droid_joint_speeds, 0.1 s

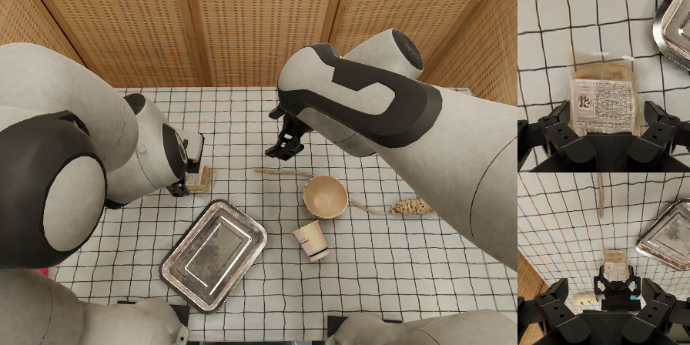R joints 23 -12 -2 -147 48 139 33, 413 -3 232, 2 54 -84, -100 3 0, 85. L joints -5 10 -2 -156 -34 164 73, 380 209 29, -1 -16 -99, -100 3 1, 85. Camera 62 5 866, 38 2 -93, 7 -100 1

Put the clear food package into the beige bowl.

[0.00, 0.00, 0.00, 0.00, 0.00, 0.00, 0.00, 0.00, 0.02, 0.00, -0.01, 0.00, 0.02, -0.01, -0.02, 0.00]
